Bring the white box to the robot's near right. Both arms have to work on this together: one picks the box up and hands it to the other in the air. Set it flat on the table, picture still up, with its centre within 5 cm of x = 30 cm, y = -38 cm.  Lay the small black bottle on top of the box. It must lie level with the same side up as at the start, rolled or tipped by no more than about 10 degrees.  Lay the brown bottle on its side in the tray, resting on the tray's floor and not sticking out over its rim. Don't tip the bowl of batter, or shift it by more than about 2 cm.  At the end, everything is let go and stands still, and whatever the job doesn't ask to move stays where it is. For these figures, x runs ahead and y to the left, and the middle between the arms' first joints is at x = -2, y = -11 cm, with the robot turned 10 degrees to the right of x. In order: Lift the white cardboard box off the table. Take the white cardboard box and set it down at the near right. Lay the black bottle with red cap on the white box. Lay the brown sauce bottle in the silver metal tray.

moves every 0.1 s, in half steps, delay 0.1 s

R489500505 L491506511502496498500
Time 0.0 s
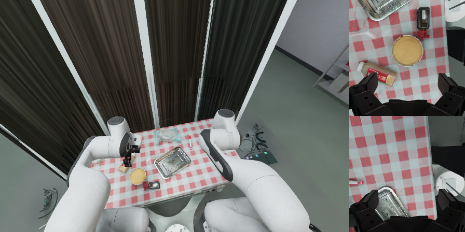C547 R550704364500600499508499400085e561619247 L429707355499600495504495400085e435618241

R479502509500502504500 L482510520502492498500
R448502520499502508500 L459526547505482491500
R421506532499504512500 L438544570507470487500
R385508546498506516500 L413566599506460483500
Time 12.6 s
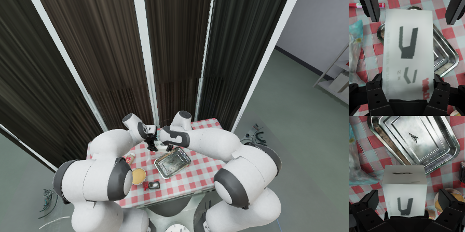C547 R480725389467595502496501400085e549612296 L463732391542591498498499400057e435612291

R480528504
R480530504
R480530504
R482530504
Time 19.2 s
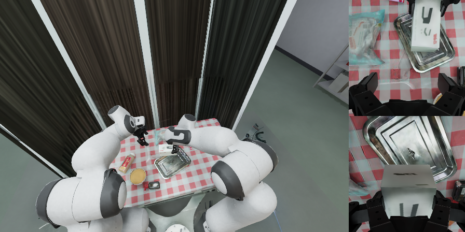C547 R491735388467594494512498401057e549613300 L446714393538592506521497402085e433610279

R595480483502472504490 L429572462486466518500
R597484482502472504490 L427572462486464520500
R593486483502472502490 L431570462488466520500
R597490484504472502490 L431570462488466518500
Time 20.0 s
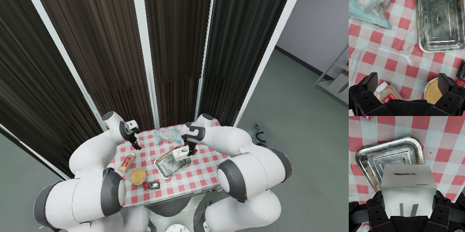C547 R517738383468593486539499408057e554612297 L428722389526596508552493415085e433610278

R597502484502470498490 L439576463488468518500
R597510484504470500490 L437580463486466518500
R597518484502468500490 L437582463486466518500
R591520485502470498490 L442582467486468516500
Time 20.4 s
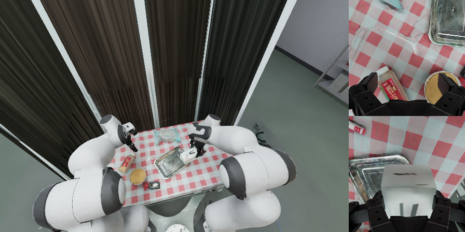C547 R529741381470594482552500414057e556612297 L420727387519598509567494426085e432610279

R587532487500468498490 L440588469486468516500
R584546492500468498490 L438594471486466516500
R572548495500470498490 L445594474486468516500
R564564498500472498490 L447598474484468516500
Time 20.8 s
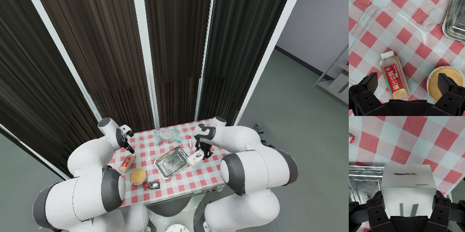C547 R540746378472593478563501423057e557612300 L412732384513599509579495439085e432611280

R557574503500474496490 L449600474484468516500
R549574508502478496490 L455596475486470514500
R541572509502484496490 L463592476487476512500
R532562512502488496490 L471586477487480512500
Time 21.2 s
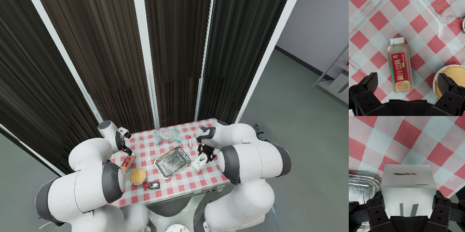C547 R545757376474593475571501429057e557614308 L405738383506600506588497453085e430611284

R526552515502490498490 L477578479489484509500
R520540518502492498490 L483572480491488509500
R517532520502494500490 L486568482491492507500
R513522525 L490564481491494507500
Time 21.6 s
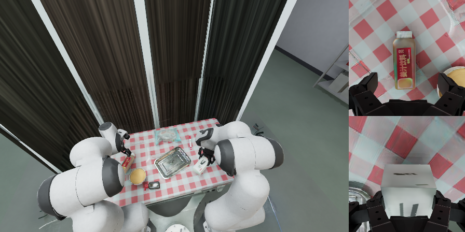C547 R547764375477593473573499432057e557616314 L402741382503600504592499461085e429611288

R511518525 L492562481493496505500
R509516527 L492562483493496505500
R509518525 L492562483493496505500
R507520525 L492562483493496505500
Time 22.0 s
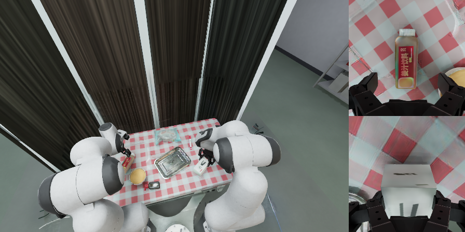C547 R547767375477594473574498433057e556618317 L401743382503600503593499464085e429612289

R507518525 L494560483493498505500
R505512526 L496558484493500505500
R505506526 L496556484493500505500
R505502526 L496554484493502505500
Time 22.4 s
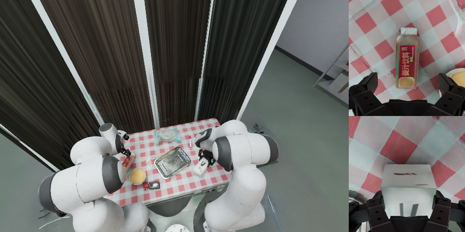C547 R547769375477593473574498433057e556618319 L401744381502600503594499465085e428612290

R507500525 L498552484495502505500
R507500525 L500550486494502503500
R507500521 L503538488
R504502514 L501522492
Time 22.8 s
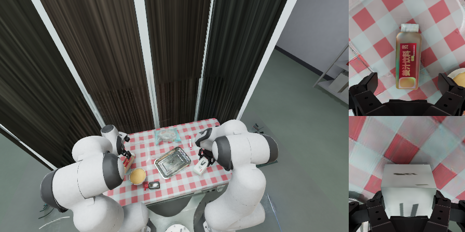C547 R548769377477594474574500433057e556619319 L400749380500600501594500465085e428612293

R503504506 L500504498
L498492500
L498488502
L498488502
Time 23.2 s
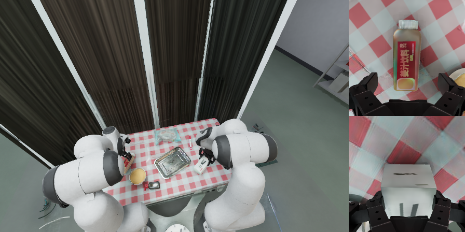C547 R548770378476594474574500433057e556619320 L400752379500600499593500464085e427613295

L500488502
L500488500
L500488500
L502490498
L502494496
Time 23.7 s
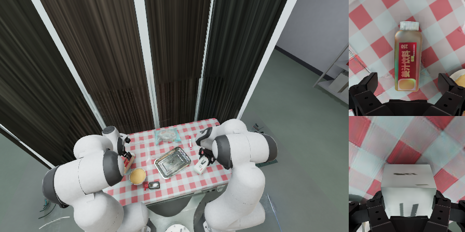C547 R548770378476594474574500433057e556619321 L400751380500600501593500464085e427613295

L501496494
L503500494
L501502494
L502502496
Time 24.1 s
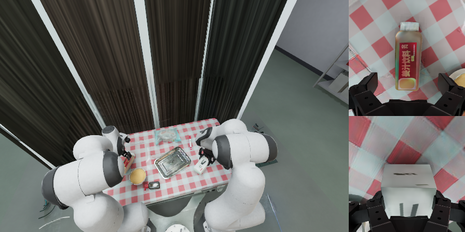C547 R548770378476594474574500433057e556619321 L400750380500600500593500464085e427613294

L502502496
hold
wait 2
R502496500502502500528
R502494500502502500528
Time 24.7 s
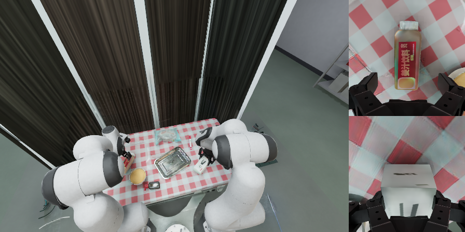C547 R548770378476594474574500433057e556619320 L400750380500600500593500464085e427613294

R504486502500500500528
R506476503500500500522
R507450507500502498510
R509428509
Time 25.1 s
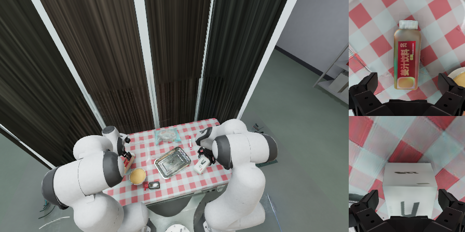C547 R548768379476594475574501433085e557619318 L400751379500600500593500464085e427613294

R494408503500508496500
R479398494499512492500
R480418488499510492500
R460436473499512490500
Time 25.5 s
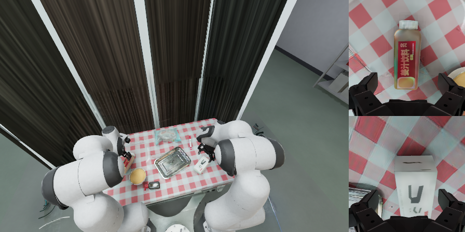C547 R546756382475594478571503429085e557615311 L400750379500600500593500464085e427613294

R442456457499514488500
R435468447498516486500
R425476443500516484500
R423478445502518484500
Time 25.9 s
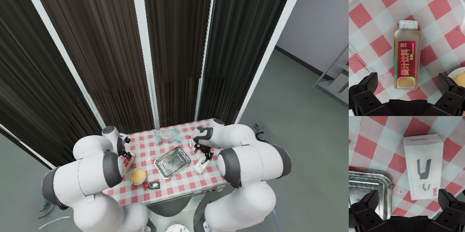C547 R536751378476595480565500424085e556613302 L400750379500600500593500464085e427613294

R423480447504520483500
R449486460505514487500
R449488460505514487500
R445490460505518489500
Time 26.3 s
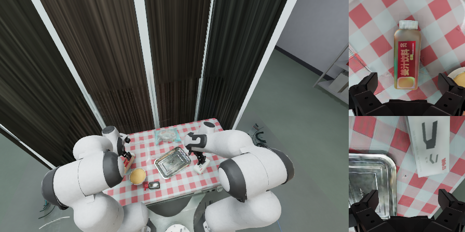C547 R524749372479596482560498420085e554611295 L400750379500600500593500464085e427613294

R432490456505520487500
R445492464505516491500
R439492461505516491500
R435492460505518491500
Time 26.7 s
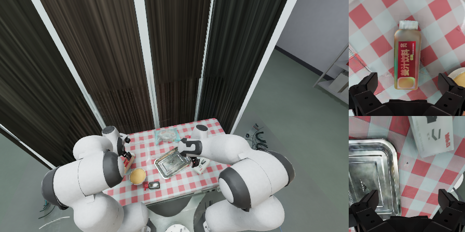C547 R515748367482597485554497416085e553611291 L400750379500600500593500464085e427613294

R426492457505522491500
R441492463505518493500
R439492461505518493500
R437492461505520491500
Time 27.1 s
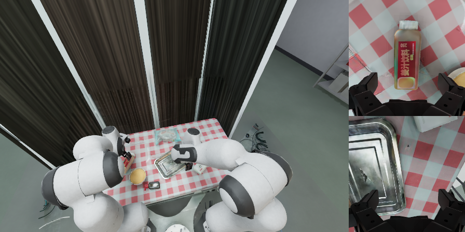C547 R504747362485598488547496412085e552611288 L400750379500600500593500464085e427613294

R426494457505522491500
R443494465505516491500
R439496463505516491500
R437496465505518491500
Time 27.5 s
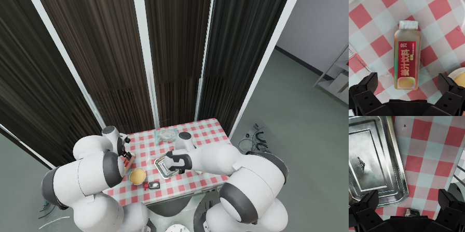C547 R494747357487599490539496408085e550611286 L400750379500600500593500464085e427613294

R429496464507520489500
R444496472505514491500
R436498473505514491500
R430500474505516489500
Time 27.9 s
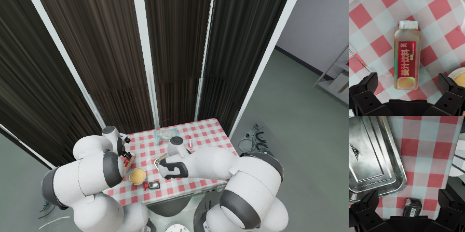C547 R485747351489599493531497405085e548611285 L400750379500600500593500464085e427613294

R418502472507518489500
R431504480505514491500
R425512477503514492500 L500518502
R423518477501516492500 L500536502
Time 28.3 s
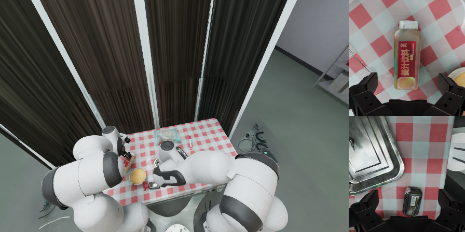C547 R476746346493600497524499403085e546611285 L400750379500600500593500464085e427613294

R412524472501520490500 L500554500
R410526471501518492500 L500580502498502500500
R416526474501516494500 L498596504
R429526480499512494500 L497600508
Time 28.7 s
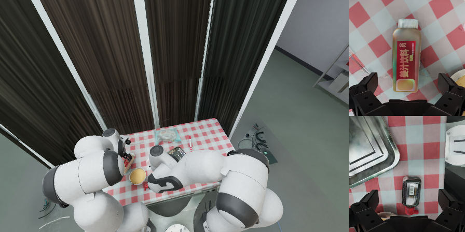C547 R466747341497600500515500401085e543612289 L401756378500600502593501464085e426614298

R442522489499510494500 L497594510
R457520495500508496500 L495576511
R466516498500506496500 L495562513496504500500
R473514497500506496500 L494550517
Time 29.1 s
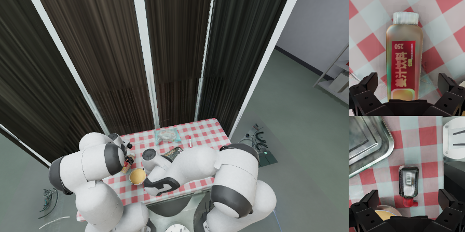C547 R460749339498600499511500401085e540613294 L401766377500600501593500464085e423617305

R475512497 L494544519
R477510497 L492540519
R480510498 L492540519
R480510498 L492542519
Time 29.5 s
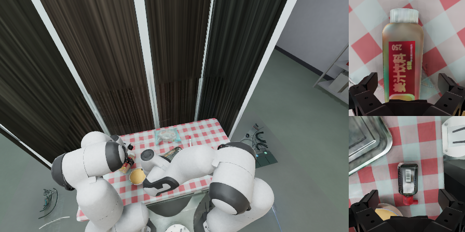C547 R458749339498600499510500401085e539613295 L401770377500600501593501464085e422618309

R482512498502504496500 L492542519
R482512498 L494542519
R484510498 L494536517
R484510500 L494530517
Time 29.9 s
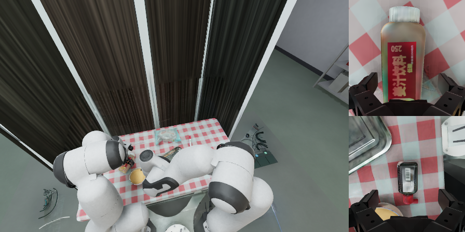C547 R457750338499600500509500400085e539614296 L401772377500600501593501463085e422620311

R486508502 L494526517
R486508502 L492522519
R488508501 L492522519
R492508501 L494520517
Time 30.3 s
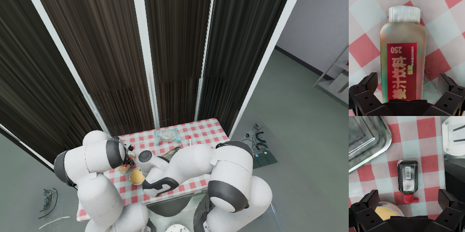C547 R456750338499600501509501400085e538614297 L401773378499600501593501463085e421621313

R498504500 L497518510
L498512504
R504498502
R504496502 L500496498
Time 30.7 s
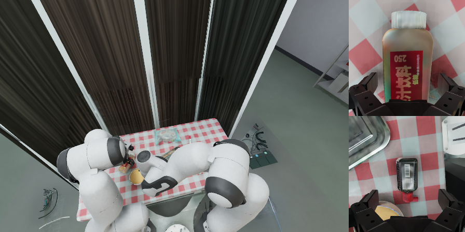C547 R455752338500600499508499400085e537615299 L400776380500600499593500463085e420622316

R504496502 L500492498
R504496500 L502490498
R504496500 L502490498
R504496500 L502490498
R504496502 L502490498
R504496502 L502492496
R504496502 L502492496
R504496500 L502492496
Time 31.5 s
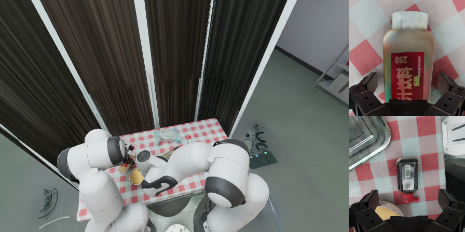C547 R455752338500600499508499400085e537615299 L400776380500600499593500463085e420623316

R504496500 L502494496
R504496500 L503496494
R504496500 L503498492
L503500492
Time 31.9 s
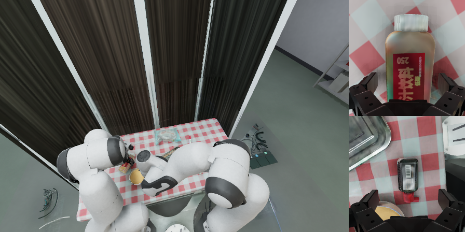C547 R455751339500600500508500400085e537615299 L400775380499600500593501463085e420622315

L503500494
R504502498 L502500496
R504504498
R502504498
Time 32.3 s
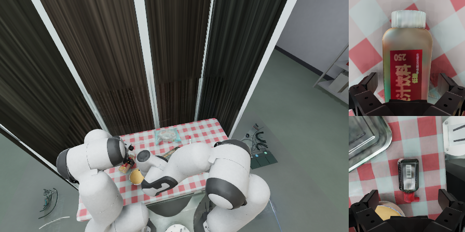C547 R456751339500600500508500400085e537615298 L400775379499600500593500463085e421622315

hold
hold
hold
hold
R498526500500498500487
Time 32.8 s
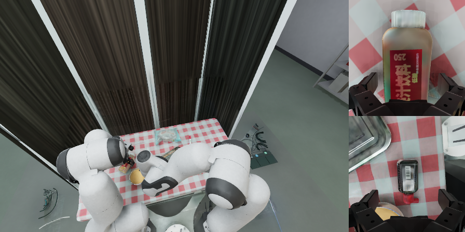C547 R456751338500600500508500400085e537615299 L400775379499600500593500463085e421622315

R498554500500498500487
R496582498498498502488
R490600497
R485604496494500503500
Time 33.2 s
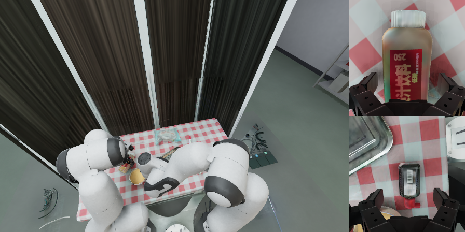C547 R457756339501600503510503401072e535616302 L400775379500600500593500463085e421622315

R483596496492500503500
R482576498494500503500
R478560501
R476548505
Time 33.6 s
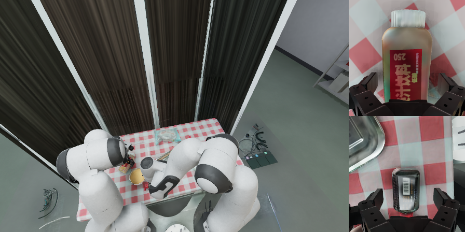C547 R459767337501600501510501401072e531620310 L400775379500600500593500463085e421622315

R475540507
R475538507
R475538507
R476540505
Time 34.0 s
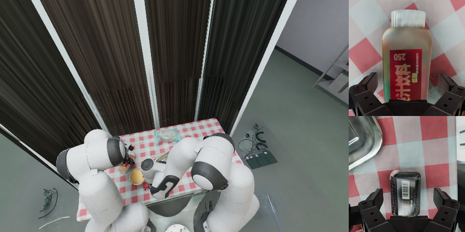C547 R458770338501600502511501401072e529622312 L400775379500600500593500463085e421622315

R476540505
R476540505
R476534505
R477528507
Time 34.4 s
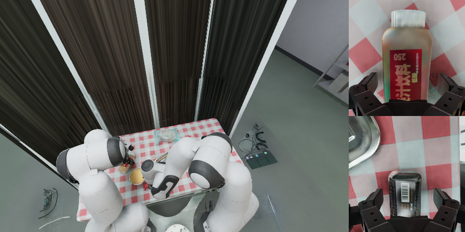C547 R458773337501600501511501401072e527623314 L400775379500600500593500463085e421622315

R477524507
R479520507
R479520507
R479520507
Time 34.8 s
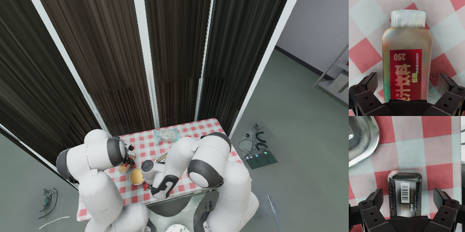C547 R458774338501600501510501401072e526624315 L400775379500600500593500463085e421622315

R483520506
R486516504
R492510501
R496502500
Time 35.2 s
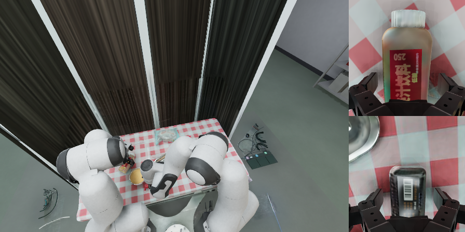C547 R456776338500600500510500401072e525625317 L400775379500600500593500463085e421622315

R500496500
R502492500
R504492500
R504492500
R504492500
R504492500
R504492500
R504492500
R506494499
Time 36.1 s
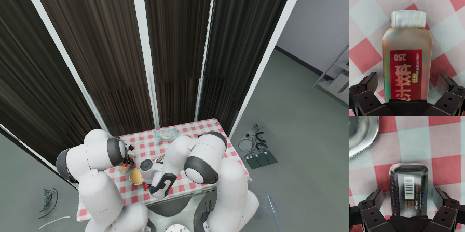C547 R455777338500600500510500400072e524626318 L400775379500600500593500463085e421622315

R506496497
R508498497
R507500495
R507500495
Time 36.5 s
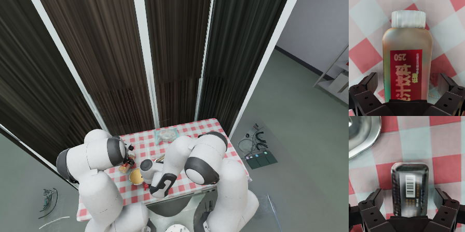C547 R455776339500600500510500401072e524626317 L400775379500600500593500463085e421622315

R506500497
hold
hold
hold
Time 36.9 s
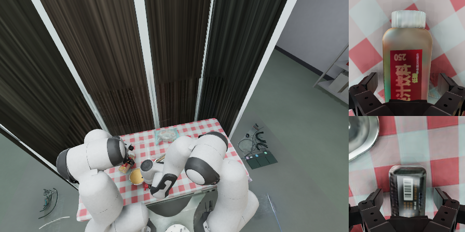C547 R455776338500600500510500401072e525626317 L400775379500600500593500463085e421622315

hold
R500500500498498500460 L500500500500502498460
R500500500498498500460 L500500500500502498460
R500500500498498500460 L500500500500502500460
R500500500498498500460 L500500500502502500460
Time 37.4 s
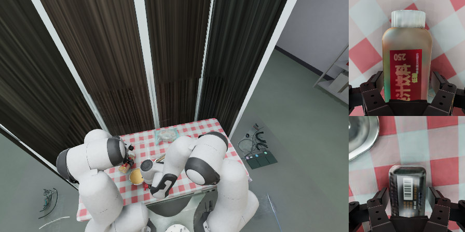C547 R455776338500600500510500401044e525625317 L400775379500600499593500463054e421622315

R500500502498500500460 L500502500502502500460
R500502502498500500460 L500502500502502500460
R500502502500498500460 L500502500502502500460
hold
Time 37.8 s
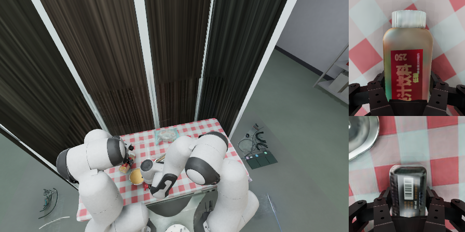C547 R455776338500600500510500400044e525625317 L400775380500600499593500462054e421622315

hold
hold
hold
R500486500 L500486500
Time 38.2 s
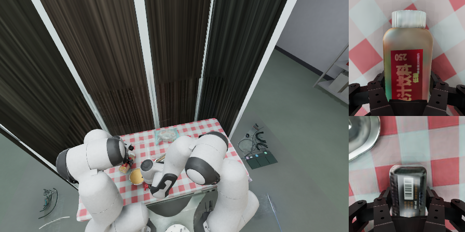C547 R455776338500600500511500401044e525625317 L400775380500600499592500462054e420622315

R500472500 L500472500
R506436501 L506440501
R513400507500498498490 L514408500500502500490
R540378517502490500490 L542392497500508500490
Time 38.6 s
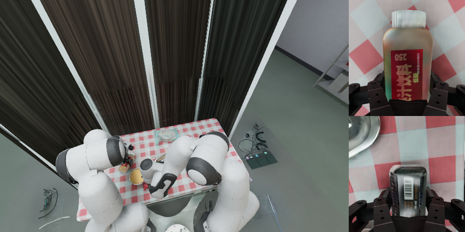C547 R455773338500600498511498401044e527624315 L400774380500600500592500461054e421621313

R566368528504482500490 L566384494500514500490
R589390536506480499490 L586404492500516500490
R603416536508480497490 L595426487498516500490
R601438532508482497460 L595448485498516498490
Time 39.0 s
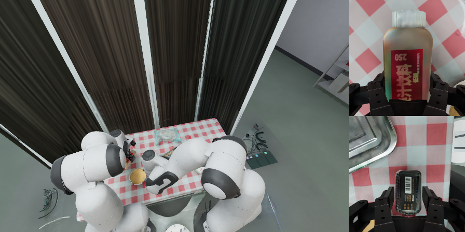C547 R463755343499600498522498402031e538615301 L409759382500600501589501454054e426616303

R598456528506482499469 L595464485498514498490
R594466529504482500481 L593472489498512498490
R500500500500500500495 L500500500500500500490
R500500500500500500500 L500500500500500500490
